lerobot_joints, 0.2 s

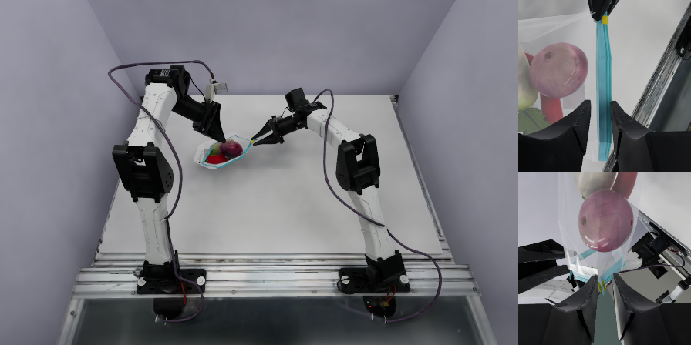R joints 22 146 127 -43 -67 70, 429 52 139, -18 92 -35, -59 -39 -71, 18. L joints -5 126 129 -88 50 32, 394 158 200, -1 -76 -65, -62 -50 61, 22. Camera -117 43 856, 50 0 -86, -1 -100 0
{"right_j1.pos": 22.0, "right_j2.pos": 146.0, "right_j3.pos": 127.4, "right_j4.pos": -43.5, "right_j5.pos": -66.6, "right_j6.pos": 70.4, "right_grip.pos": 20, "left_j1.pos": -4.5, "left_j2.pos": 126.0, "left_j3.pos": 128.9, "left_j4.pos": -88.5, "left_j5.pos": 49.6, "left_j6.pos": 31.9, "left_grip.pos": 25}

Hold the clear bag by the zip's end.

{"right_j1.pos": 21.9, "right_j2.pos": 145.2, "right_j3.pos": 127.0, "right_j4.pos": -42.9, "right_j5.pos": -66.9, "right_j6.pos": 70.8, "right_grip.pos": 19, "left_j1.pos": -4.5, "left_j2.pos": 126.0, "left_j3.pos": 128.9, "left_j4.pos": -88.5, "left_j5.pos": 49.6, "left_j6.pos": 31.9, "left_grip.pos": 19}
